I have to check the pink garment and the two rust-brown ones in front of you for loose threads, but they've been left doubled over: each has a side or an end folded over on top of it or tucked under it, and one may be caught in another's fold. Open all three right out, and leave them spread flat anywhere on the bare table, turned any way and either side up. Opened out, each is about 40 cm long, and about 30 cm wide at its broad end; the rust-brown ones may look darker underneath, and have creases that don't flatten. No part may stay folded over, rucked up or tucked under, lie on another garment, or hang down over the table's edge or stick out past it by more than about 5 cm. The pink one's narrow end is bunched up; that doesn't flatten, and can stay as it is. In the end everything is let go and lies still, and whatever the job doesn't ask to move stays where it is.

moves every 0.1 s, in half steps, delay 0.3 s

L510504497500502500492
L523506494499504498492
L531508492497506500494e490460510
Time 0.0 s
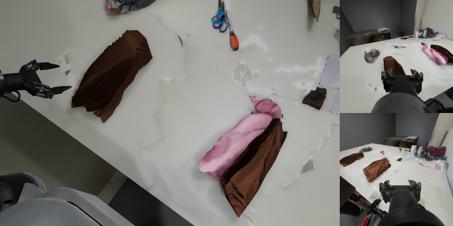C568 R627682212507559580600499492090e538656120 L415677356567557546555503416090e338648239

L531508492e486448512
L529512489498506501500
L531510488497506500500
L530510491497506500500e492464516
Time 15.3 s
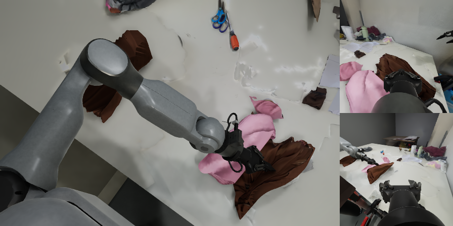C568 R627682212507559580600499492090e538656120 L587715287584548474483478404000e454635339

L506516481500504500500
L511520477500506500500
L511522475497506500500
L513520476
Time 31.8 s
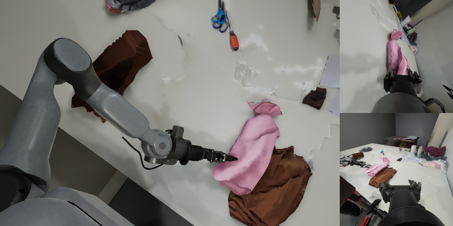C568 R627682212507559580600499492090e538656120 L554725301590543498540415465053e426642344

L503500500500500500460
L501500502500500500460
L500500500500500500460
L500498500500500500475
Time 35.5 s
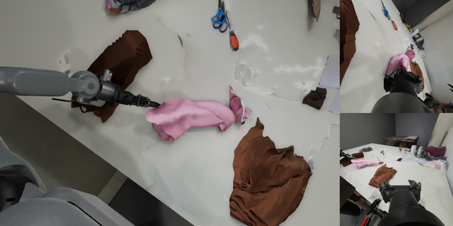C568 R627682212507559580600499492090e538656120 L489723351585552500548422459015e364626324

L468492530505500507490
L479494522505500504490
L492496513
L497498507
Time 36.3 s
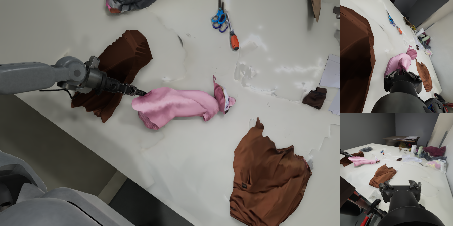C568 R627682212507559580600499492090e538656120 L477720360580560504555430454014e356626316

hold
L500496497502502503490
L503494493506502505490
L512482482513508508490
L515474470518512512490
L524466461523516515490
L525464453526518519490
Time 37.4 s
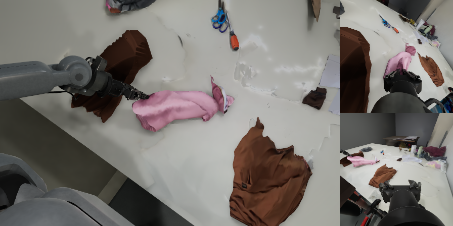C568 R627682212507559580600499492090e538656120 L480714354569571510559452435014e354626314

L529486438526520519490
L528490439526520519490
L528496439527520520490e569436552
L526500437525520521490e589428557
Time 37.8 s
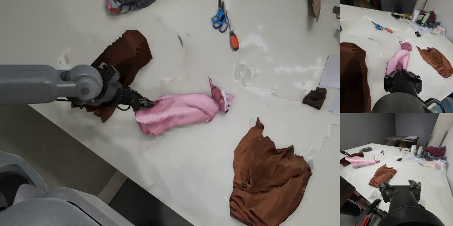C568 R627682212507559580600499492090e538656120 L485710345560578517556475421014e359622318

L521510436525520521490
L522514438525520521490
L522520435523520523490
L524522437525520521490
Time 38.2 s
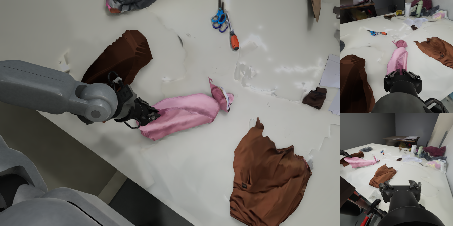C568 R627682212507559580600499492090e538656120 L490709335550582527547500412014e374611328

L520528439525520521490
L520534439523520523490
L519542440523520523490
L517548441523518523490
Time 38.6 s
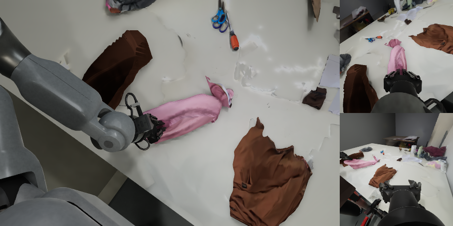C568 R627682212507559580600499492090e538656120 L495712325541583538534525409014e402603338

L516550447522516521490
L515554452519516521490e658536466
L507556465514510517490e627536464
L504554482513506515490
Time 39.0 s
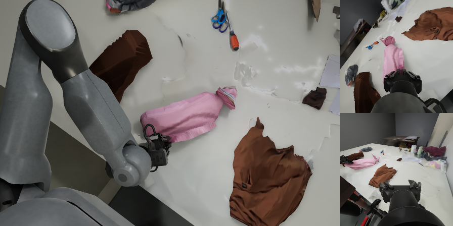C568 R627682212507559580600499492090e538656120 L500718314536579549517547413013e437606340

L500538490510502510490
L499524496506500505490
L497512500502500503489
L496506501500500503490
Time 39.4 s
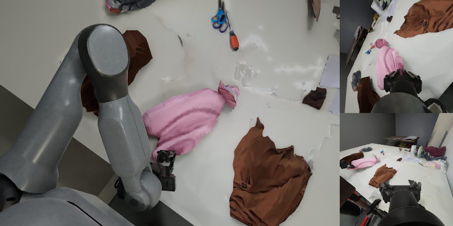C568 R627682212507559580600499492090e538656120 L503727306532577555505557418012e460613334

L494504502500500503490
L495504503
L494504502
L494504502
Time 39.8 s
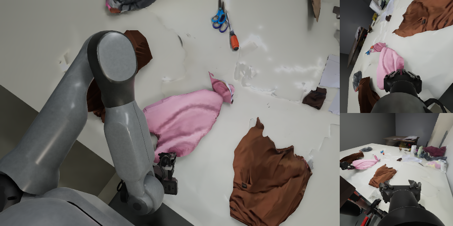C568 R627682212507559580600499492090e538656120 L504728306531577556503558419010e464615333

L495504503
L497502502
hold
hold
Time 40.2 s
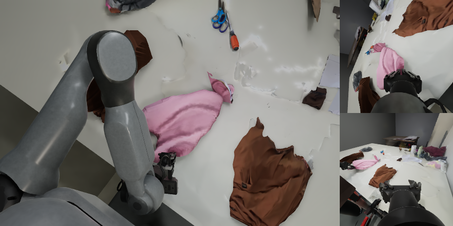C568 R627682212507559580600499492090e538656120 L503729306531577556503558419010e464615333

hold
hold
hold
L502506499500500500514
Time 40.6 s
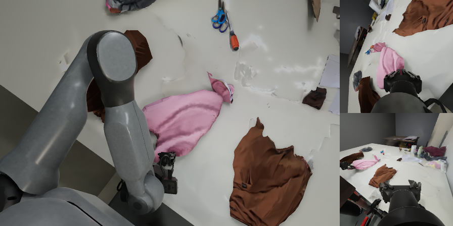C568 R627682212507559580600499492090e538656120 L503729306531577556503558419010e464615333

L503510498500500500514
L505512497502500499537
L508508494500500497530
L520502491499500498537
L532494490502500499523
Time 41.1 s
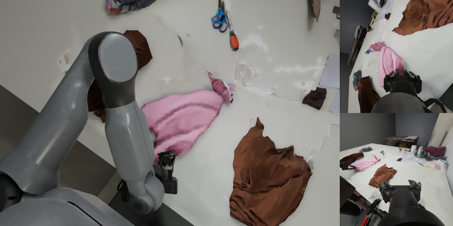C568 R627682212507559580600499492090e538656120 L503730306530577556503558419025e464616333

L544488486500502497529
L546486482500502497520e514506492
L539464492500500497519e500484497
L533446498499502498510
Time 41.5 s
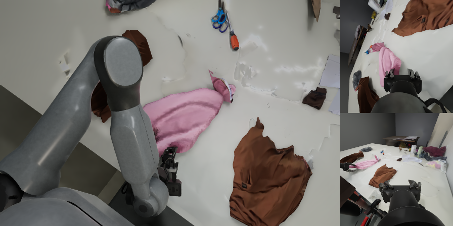C568 R627682212507559580600499492090e538656120 L506731305529577556503558419067e467617332

L525422511500502497505
L516408516
L501418526502498496500
L488434538505494497500e463416489
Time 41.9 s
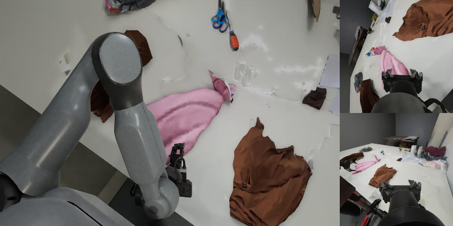C568 R627682212507559580600499492090e538656120 L512723304529577557503558419088e466613331

L458464555510484497500e482430481
L440480574519476496500
L424498576520472501500
L422502577517472500500e499480491
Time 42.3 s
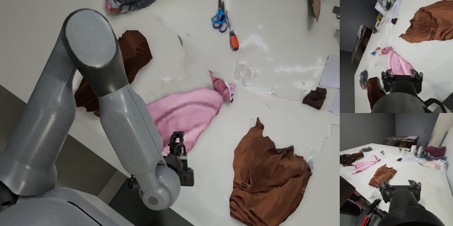C568 R627682212507559580600499492090e538656120 L510710312527576560508560420088e458599331

L421504578517472500500e502472486
L421498583519472499500
L422506580519474499500
L422510580519474499500e507496495
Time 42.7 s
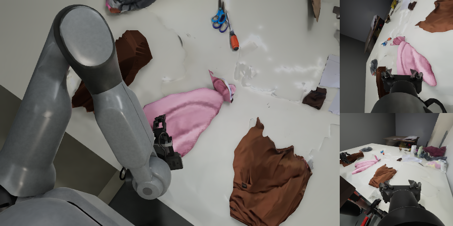C568 R627682212507559580600499492090e538656120 L494709328513567573524570432088e457594330

L421518578517476500500
L422524577514478500500
L418528575513478501500
L420526574514478500500e495526513
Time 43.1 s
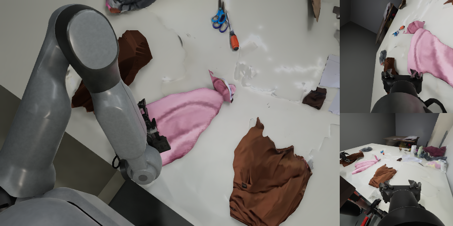C568 R627682212507559580600499492090e538656120 L477711345498556582537577448088e457593330

L429524565513482498500e501522509
L440522557512486499500
L459514539507490500500
L479508525504494499500
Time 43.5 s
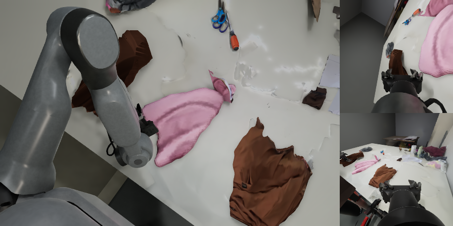C568 R627682212507559580600499492090e538656120 L460716360484548586545581463088e455598333

L495504511e511500495
L502502503e514498492
L507498500
L507498500
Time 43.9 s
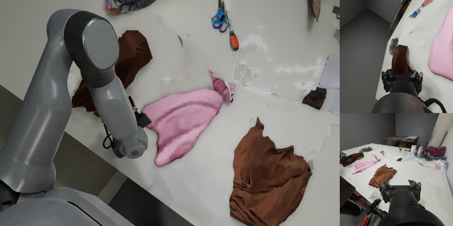C568 R627682212507559580600499492090e538656120 L452719367478544587547583470088e454601334

L507498500
L507498500
L504500499
L504500499
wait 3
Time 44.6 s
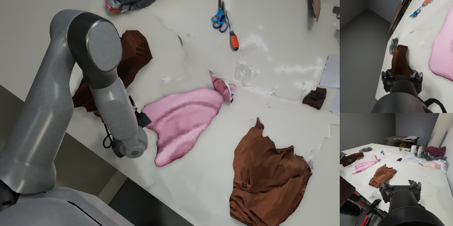C568 R627682212507559580600499492090e538656120 L452719368478544587547583470088e455601334

hold
L500512503
L499524508
L497540517
L496550522
L494542529
L489530537
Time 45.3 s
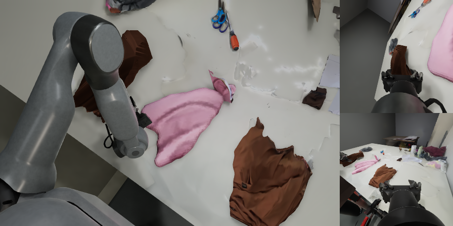C568 R627682212507559580600499492090e538656120 L453722369479544587547583470088e456604334

L485518545
L485512548
L486508549
L483508549
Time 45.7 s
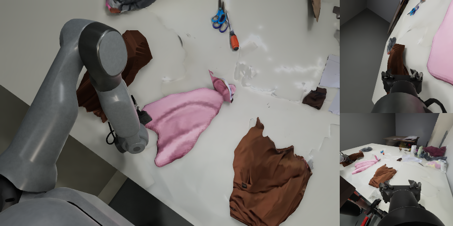C568 R627682212507559580600499492090e538656120 L452730375479544587547583469088e456610336

L484506543
L486506539
L491504529
L491502519
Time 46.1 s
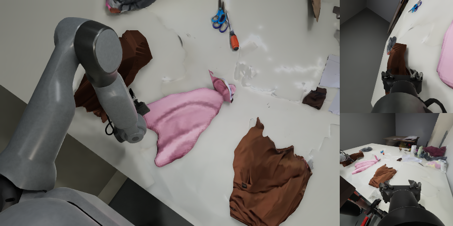C568 R627682212507559580600499492090e538656120 L450732384479544587547583469088e453610337

L495502506498500501460
L497502502498500501460e485502506
L497500502500500500460e486502505
L499504498499498498460
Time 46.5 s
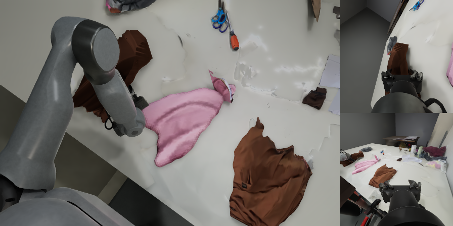C568 R627682212507559580600499492090e538656120 L448733389479544587547583469083e451611338

L499504498498500501460
L500504497498500501460
L499504498499500498460
L499504498499500498460
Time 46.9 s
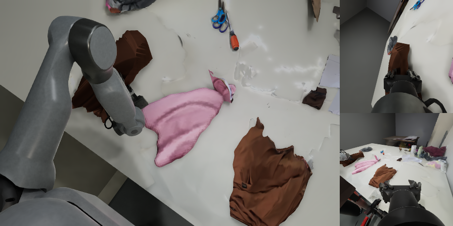C568 R627682212507559580600499492090e538656120 L448732389478544587547583470043e449611339

hold
hold
hold
L500494497498498497490
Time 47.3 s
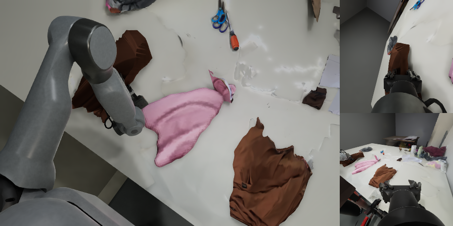C568 R627682212507559580600499492090e538656120 L448732389478544587547583470043e449611339

L500486497494498492490
L500468497489496481490
L501452494489494474490
L499444496486492470490
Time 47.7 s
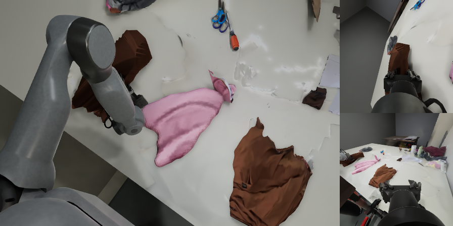C568 R627682212507559580600499492090e538656120 L448732389479545587549582469042e447608339

L498444497485494469460
L488444504485492469461
L482446506486492470463
L475450510488492469464e366454463
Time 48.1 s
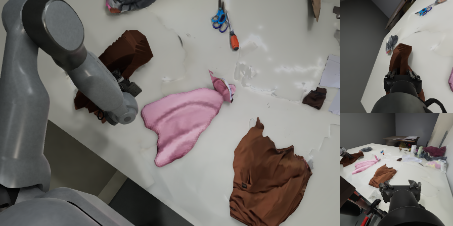C568 R627682212507559580600499492090e538656120 L448723389485557581565568465038e432595337

L472452512488492469465e363466455
L467456519486490470465
L466456522488492469466
L461460528488490469490
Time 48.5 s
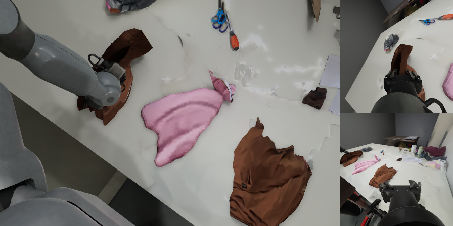C568 R627682212507559580600499492090e538656120 L445714390496568573580547461035e407583331

L455464530489490471490
L451468535489490471490
L448472537488490469490
L446474538489488471490e426522452
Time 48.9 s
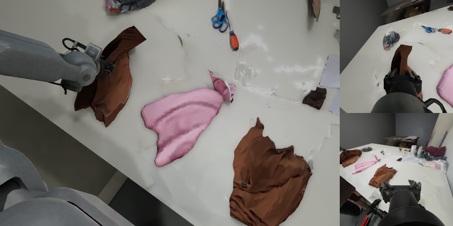C568 R627682212507559580600499492090e538656120 L439707393509576565589523461035e384580320

L446474538490488473490e439522460
L460480531495492479490
L471484525499494488490
L486490515
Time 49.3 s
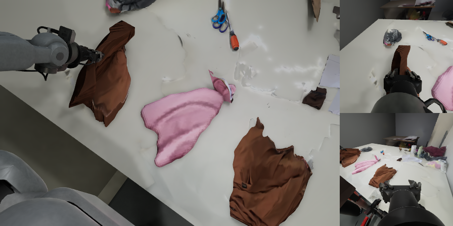C568 R627682212507559580600499492090e538656120 L430704398523579557594498465034e369583310

L493492510
L497494507
L496496505
L496496505
